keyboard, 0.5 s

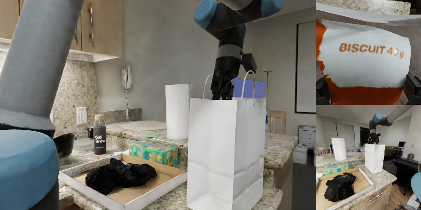R 189 53 618, -23 95 -21, -54 -30 -78, 78. Camera 361, 0 7 100, 100 1 0

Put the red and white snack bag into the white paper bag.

> a2 f59 e6 l1 x1
